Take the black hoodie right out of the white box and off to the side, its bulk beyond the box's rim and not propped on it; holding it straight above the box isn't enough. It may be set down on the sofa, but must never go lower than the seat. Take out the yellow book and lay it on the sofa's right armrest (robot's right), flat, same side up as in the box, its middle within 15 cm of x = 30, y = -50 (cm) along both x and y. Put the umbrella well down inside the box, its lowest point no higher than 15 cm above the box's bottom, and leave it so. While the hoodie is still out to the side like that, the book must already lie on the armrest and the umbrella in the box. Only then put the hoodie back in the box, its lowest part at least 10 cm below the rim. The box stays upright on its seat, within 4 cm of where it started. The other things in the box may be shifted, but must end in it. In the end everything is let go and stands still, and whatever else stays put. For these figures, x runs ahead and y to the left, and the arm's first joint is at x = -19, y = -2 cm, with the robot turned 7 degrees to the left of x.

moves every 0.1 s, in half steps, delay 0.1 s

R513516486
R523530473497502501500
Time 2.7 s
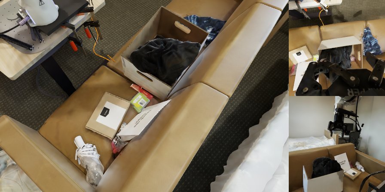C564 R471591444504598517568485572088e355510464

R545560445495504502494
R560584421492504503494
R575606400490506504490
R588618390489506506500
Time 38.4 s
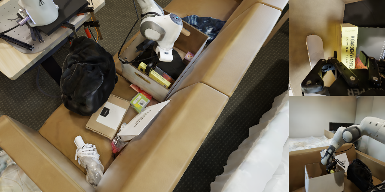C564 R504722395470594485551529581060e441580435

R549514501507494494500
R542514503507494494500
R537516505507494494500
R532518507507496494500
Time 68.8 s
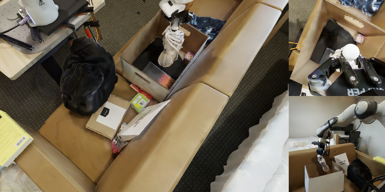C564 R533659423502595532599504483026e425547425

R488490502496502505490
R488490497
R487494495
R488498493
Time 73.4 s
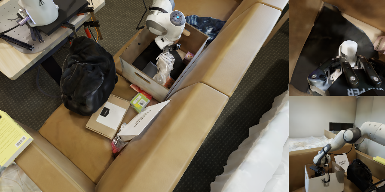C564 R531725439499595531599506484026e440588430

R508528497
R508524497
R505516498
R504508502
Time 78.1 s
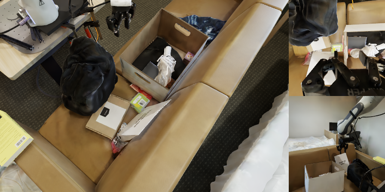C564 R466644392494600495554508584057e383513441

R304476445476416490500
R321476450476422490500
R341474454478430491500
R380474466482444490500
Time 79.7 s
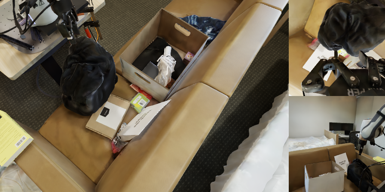C564 R429640380508597479501521598057e357509460

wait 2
R496514494500488500507
R491524485500476500507
R483546473501454498510
R476564464503438499505
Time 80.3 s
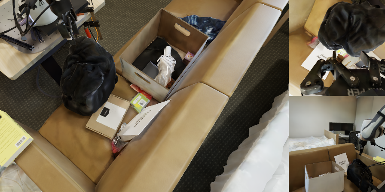C564 R428642379511597479491522597065e357509457

R472578458503426499509
R472586453503420499505
R475588452502420501508
R478590449500420500505e616516412
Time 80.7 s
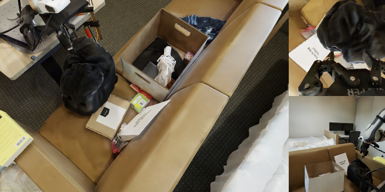C564 R423652375520597487458520588075e360509447

R489592450497434501505e666524436
R499596447495444502500e703536452
R508606451494458504500e724550459
R519616456494468504500e734564461
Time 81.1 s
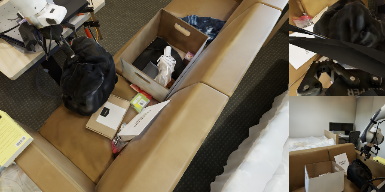C564 R421660373524597493440520578080e371511439

R527612462493476506500e717568464
R535604465494484504500e686570462
R536594472496490505500e639564450
R535580480498494504500
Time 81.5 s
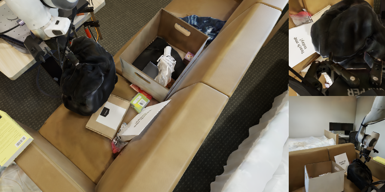C564 R422671370523597493434521572080e389516435

R525554482
R517530481
R512512483e508512477
R510506487e508506492
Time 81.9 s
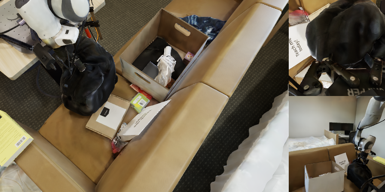C564 R424678369521598494432519571080e396520429

R511504494e514506502
R512504497e518506508
R511504500e519506510
R506504501e521506511
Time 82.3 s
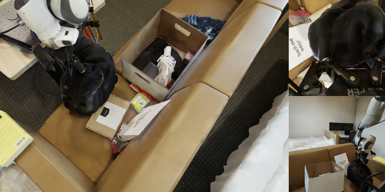C564 R425678368522597494433520571080e395520427

R501506498e521506513
R498506499e521506513
R496506498e521506513
R498504499e520504515
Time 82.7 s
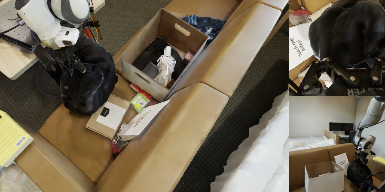C564 R426678368522597494434520572080e395521426

Re520504515
Re519502517
Re516502518
R500498500500496500460
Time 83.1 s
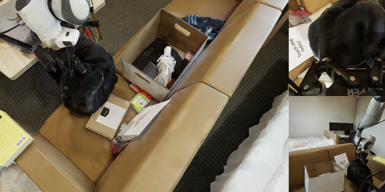C564 R426679368522597494434520572080e395521426

R500498500500496500460
R500498500500496500460
R500498500500496500460
R499498502500496500460
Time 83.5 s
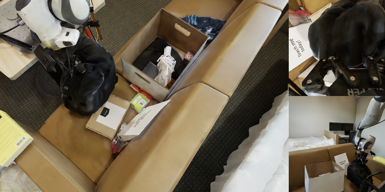C564 R426678367522597493434520572048e395521426

R496502505500498500460
R492504508501498503462
R495502507500498500467
R493502506500498500468
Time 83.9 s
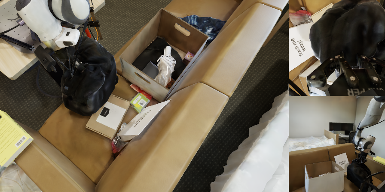C564 R427678367522597493434520572031e395521426

R493502506502498501468
R493502506e503500503
R495502507e504500506
R495502507
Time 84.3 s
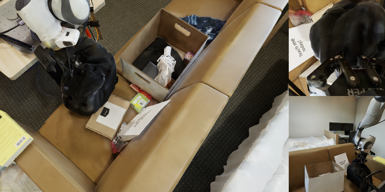C564 R426678367522597493434521572031e395521426

R495502507
R495502507
R495502507
R495502507
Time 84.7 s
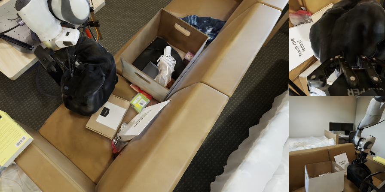C564 R426678367522597493433520572031e395521426

R497502507
R497502507
R498502506
R499502506
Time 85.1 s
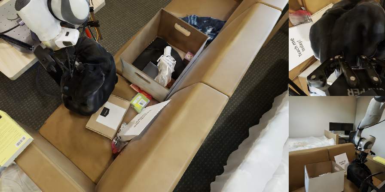C564 R426678367522597493433520571031e395521426

R499502506
R500482500
R501460492
R502426486
R508394477500516496490
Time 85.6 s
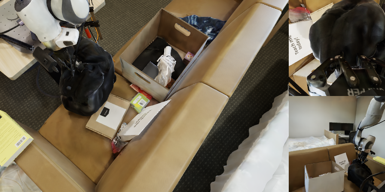C564 R424677367519598496425517564031e393519428

R513346475499522491490
R518308477499526487490
R521280481500526485490e285436611
R519260482501528483490e281450622
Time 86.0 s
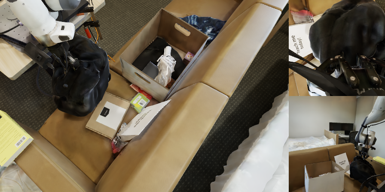C564 R423662363515599496423514562031e379514435

R513250479501530483490e297468629
R507248473498532484490
R525270476497540486490
R547296481498548490490
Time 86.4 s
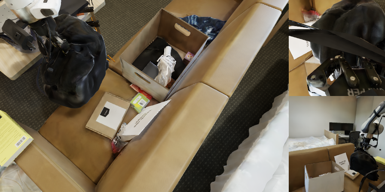C564 R423633362518598498425516565031e358509448

R584336497501564494490
R610368508503576497490
R643404522506592501490
R663430530508604501490
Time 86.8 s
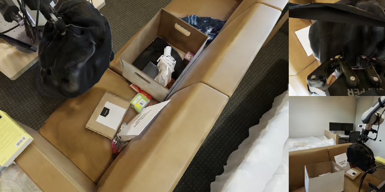C564 R434617365517598495442514580031e354509455

R681448534508614501490
R692458534510618502490
R698462535510620502490
R703464534511622500490
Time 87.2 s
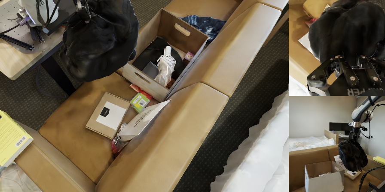C564 R457614375510599493484508598031e364509452

R706462536511622500490
R712464538511622500490
R716464544512622498490
R724466550512624497490
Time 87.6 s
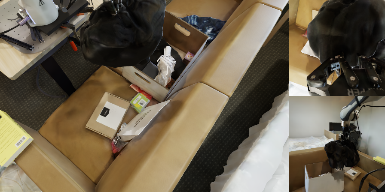C564 R479613383500600494531505595032e380512444

R722476551511618494490
R713480547509610493490
R674498535508590492490
R639514527506572492490
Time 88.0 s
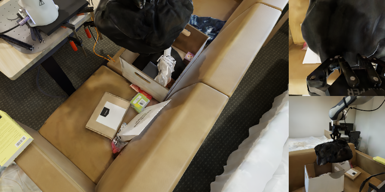C564 R503615392496600499568504573032e396518437

R594522518504552491490
R563520511503540493490
R547498507502532490490
R542478505500528489490
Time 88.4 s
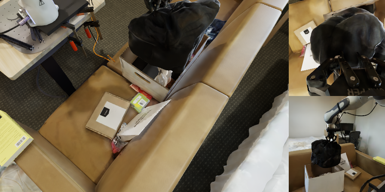C564 R510624394495600501576504565032e405523434

R541466506500526489490
R541460506499524487490
R541460506499524487490
R539462506499524487490
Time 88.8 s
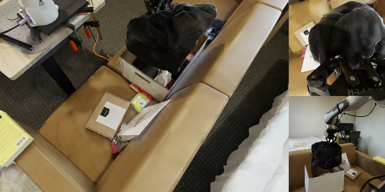C564 R510624393495600501577503564032e405524434

R536466507500522489490
R525476508501520492490
R513488510502516494490
R503498508503512497490
